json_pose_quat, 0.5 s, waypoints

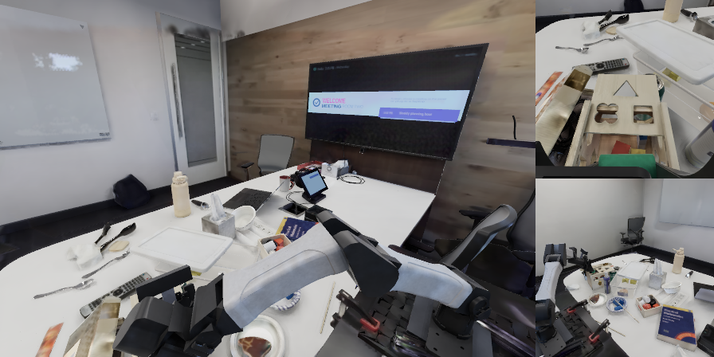R 461 417 166, 86 -17 -48, -19 -98 -1, 56. Camera 87 534 648, 62 -71 -34, -75 -66 3
{"arm": {"position": [0.461, 0.417, 0.166], "rotation": [0.046, 0.855, -0.086, 0.510], "gripper": 0.056}}

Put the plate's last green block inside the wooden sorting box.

{"arm": {"position": [0.488, 0.417, 0.146], "rotation": [0.033, 0.862, -0.081, 0.500], "gripper": 0.016}}
